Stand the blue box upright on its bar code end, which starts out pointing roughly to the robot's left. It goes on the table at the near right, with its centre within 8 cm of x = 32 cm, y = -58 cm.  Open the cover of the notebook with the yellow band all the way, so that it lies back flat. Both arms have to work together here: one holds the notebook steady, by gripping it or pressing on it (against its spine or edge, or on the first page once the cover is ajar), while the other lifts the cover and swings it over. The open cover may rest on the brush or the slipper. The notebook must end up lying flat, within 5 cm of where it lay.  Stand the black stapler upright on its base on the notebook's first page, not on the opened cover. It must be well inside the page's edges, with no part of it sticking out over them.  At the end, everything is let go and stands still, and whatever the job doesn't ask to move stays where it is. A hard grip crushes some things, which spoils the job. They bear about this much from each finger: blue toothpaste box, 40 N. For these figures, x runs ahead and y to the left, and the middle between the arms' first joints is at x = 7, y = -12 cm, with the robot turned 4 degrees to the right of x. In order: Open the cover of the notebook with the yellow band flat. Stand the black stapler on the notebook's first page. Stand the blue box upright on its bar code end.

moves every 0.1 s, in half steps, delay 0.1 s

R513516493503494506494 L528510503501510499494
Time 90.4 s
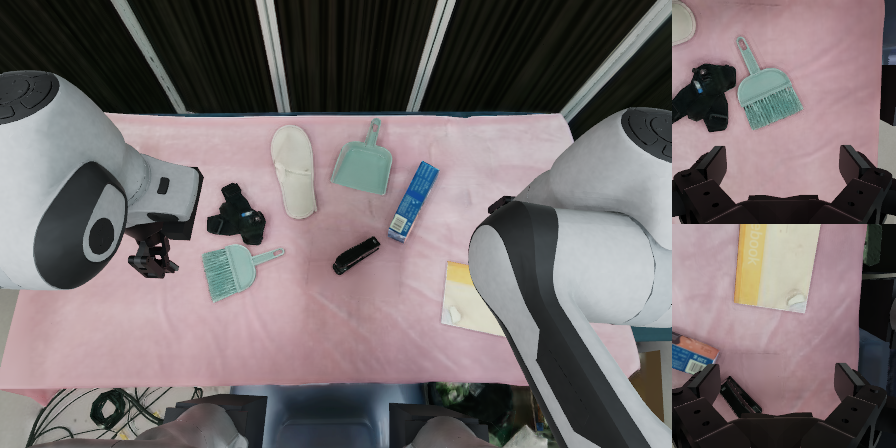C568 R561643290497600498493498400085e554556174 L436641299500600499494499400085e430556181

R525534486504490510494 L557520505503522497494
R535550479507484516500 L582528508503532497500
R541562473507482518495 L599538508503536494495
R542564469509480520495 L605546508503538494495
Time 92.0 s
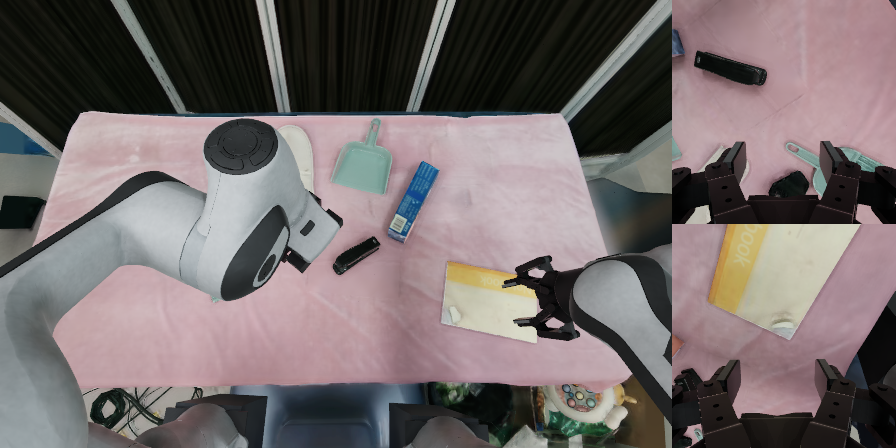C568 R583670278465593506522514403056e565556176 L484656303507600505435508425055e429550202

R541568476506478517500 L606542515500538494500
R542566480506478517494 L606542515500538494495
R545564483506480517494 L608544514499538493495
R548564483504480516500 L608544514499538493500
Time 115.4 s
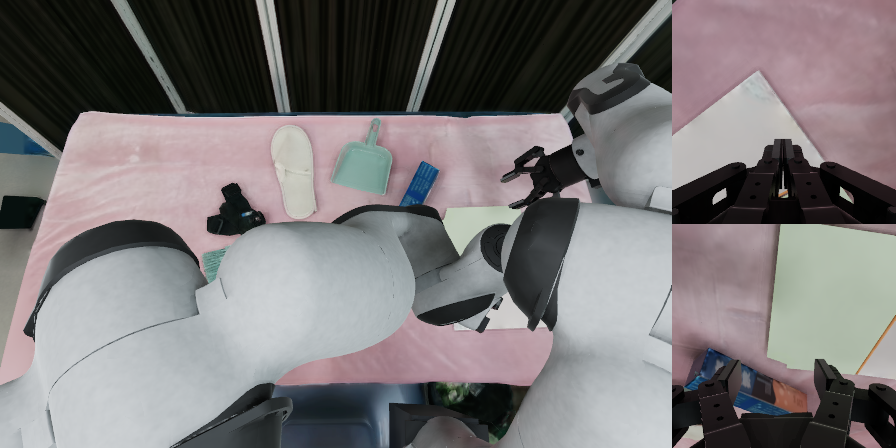C568 R598685343450586499515507401055e561570265 L566691287516599502418513556001e466564250

R419506454501492479500 L374462499497502506499
R418506452501492479500 L371466499497502506499
R442504459500496483500 L398472495499504504499
R442502459503496483505 L400472496
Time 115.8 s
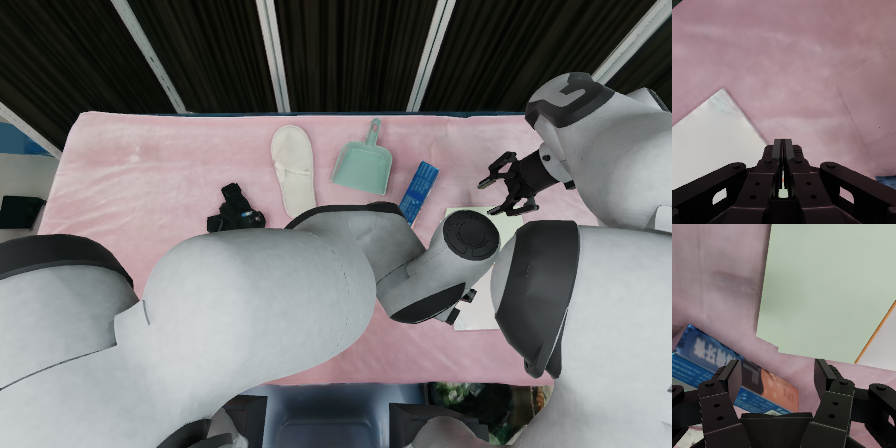C568 R584686339456590496522506403055e555564258 L552687289515599501418512556001e458558245

R442504459504496482505 L400472496
R432506458504494482500 L390472500
R443504463504496484500 L408476499
R439504465504494484500 L404476500
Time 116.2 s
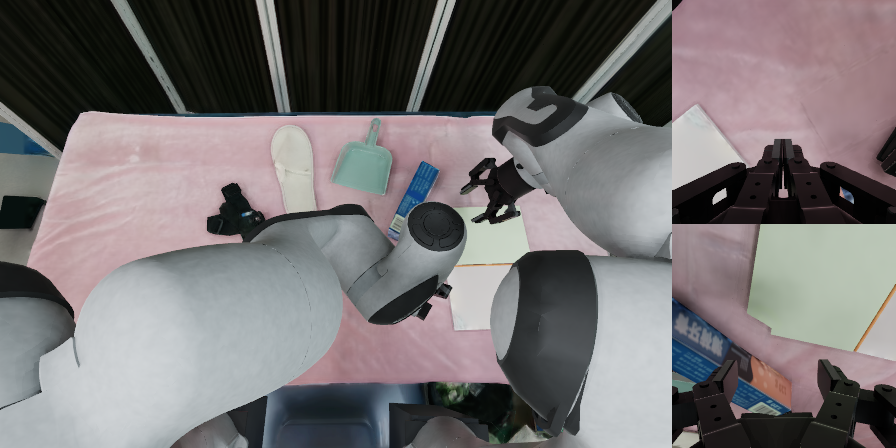C568 R575687335462592495527506404060e553560251 L540685291514599500418512556001e453555239

R436504465504494482500 L402474499
R426504464504492482500 L393474500
R440504469504494484500 L408478499
R435504469506494486500 L404476500
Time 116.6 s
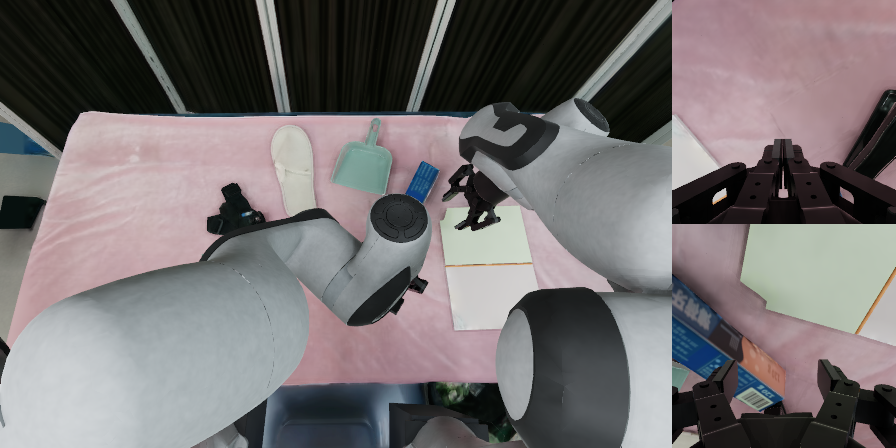C568 R564687331468594494532505405060e551557245 L529683292515599500418512556001e449552233

R435504469507494484500 L400476499
R426506466507492482500 L388476502
R442504471507494484500 L407478498
R436504471507494484505 L402478496
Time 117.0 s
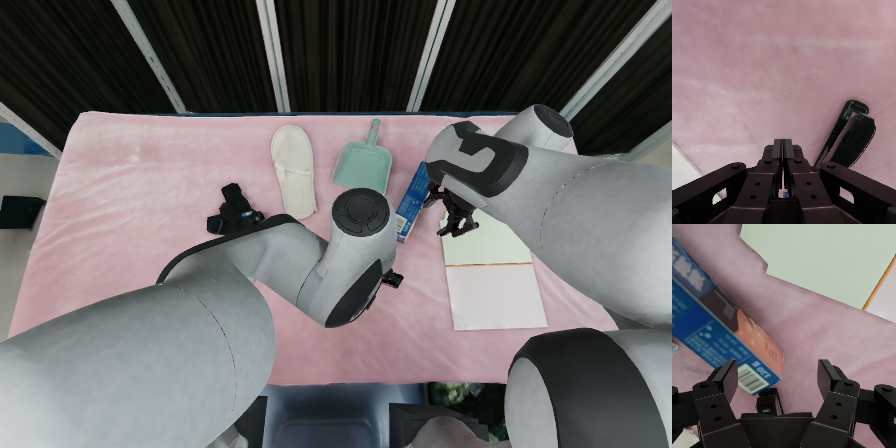C568 R554688328473596494537504407060e550555241 L517681295515599502418511556001e445550226

R435504472507494484505 L401476495
R426504469508492483500 L391476496
R441504475508494486500 L409478492
R438504475508494486500 L408478490
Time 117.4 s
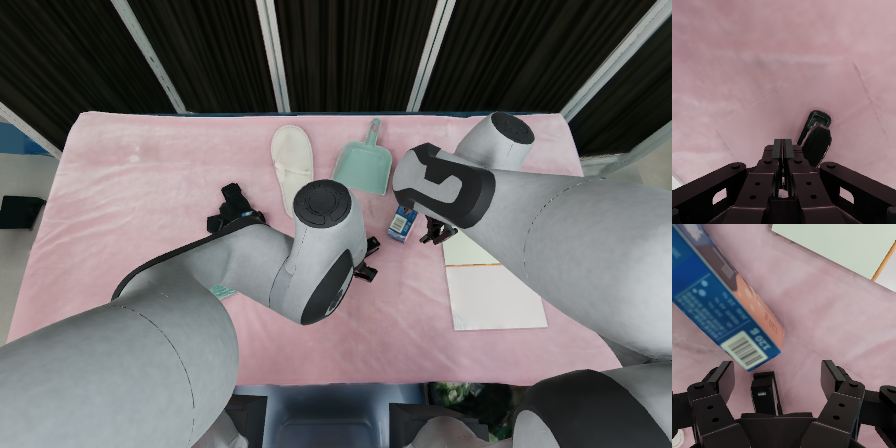C568 R543689324480598494542503409065e550553237 L505680298514599502418510557001e441549220

R433504473508492486500 L407478489
R426506472510492484500 L395476492
R441504478508494489500 L414480490
R436506476510494487500 L414478490
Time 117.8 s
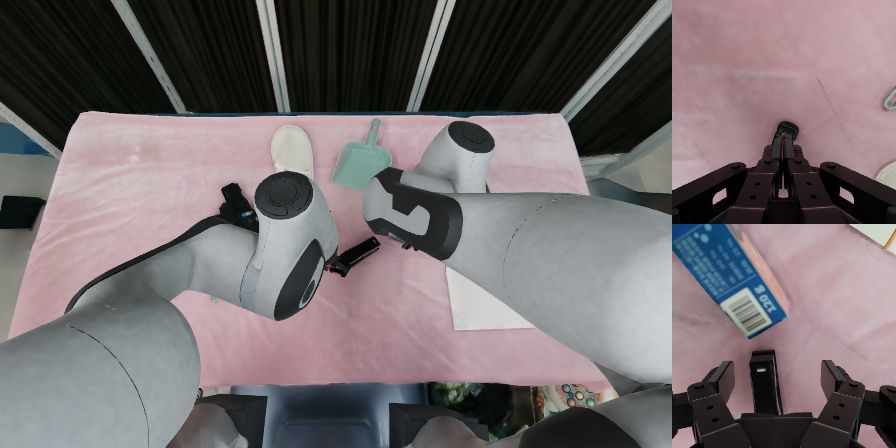C568 R533690321486599495547502412065e549552234 L493678300513599502418510557001e438548215

R433506476508492486500 L412478489
R425506473510490484500 L401478489494502500499e459502448
R438504480508494489500 L418480489e459502456
R433504479510494490505 L417480488
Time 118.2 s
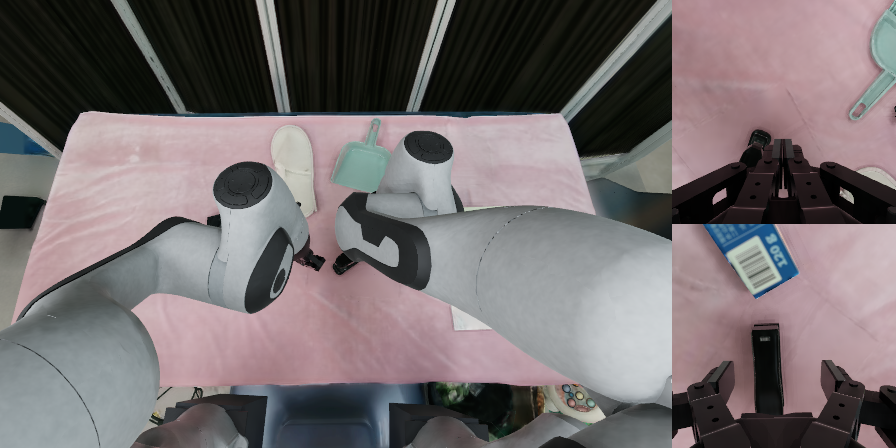C568 R523690317492600495552500414065e547552233 L482676302513599502417510556001e435548211

R432506478510492487505 L417480485496506499499
R429506478511492486500 L414480485496506499499
R438506480510492490500 L426482483496506499499
R459506490508496494500 L429482483497506500499e456506462
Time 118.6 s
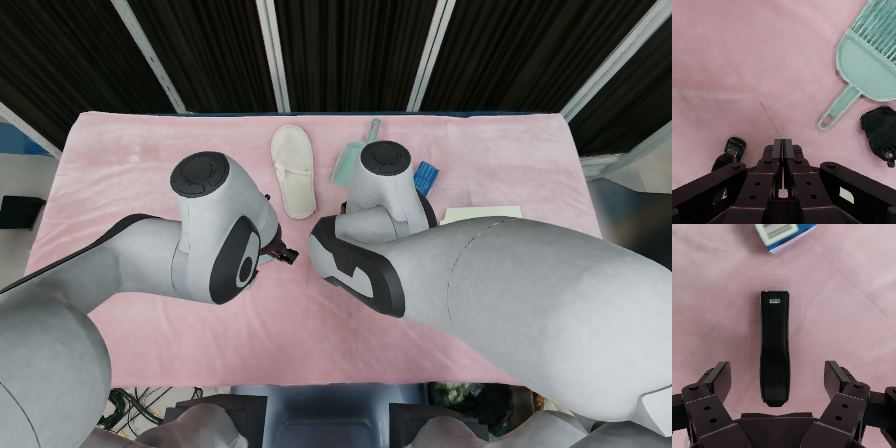C568 R513691314498600496556498417070e544552232 L470674304514599502417511555001e430548209

R482506499507500496500 L438484483497506500499e455506466
R497506506508502497500 L445486482496506499499
R501506507508502497500 L457486478496506499499
R501506507507502499500 L467488476496506499499
